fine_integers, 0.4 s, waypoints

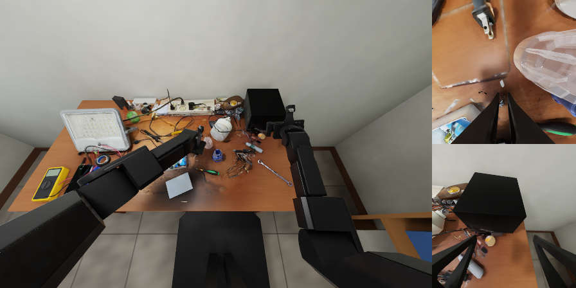R 613 -268 165, 85 -9 -53, -2 -99 13, 99. L 544 128 15, 7 -3 -100, -32 -95 0, 14. Base. Camera 219 26 668, 50 0 -87, 0 -100 0
61255,-26845,16525,26392,669,14609,9935,54414,12808,1507,30834,-5092,1200,1427,0,0,0

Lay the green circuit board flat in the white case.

61255,-26845,16525,26392,668,14609,9935,54033,12494,2870,30775,-5109,1001,1384,-12,5,-1
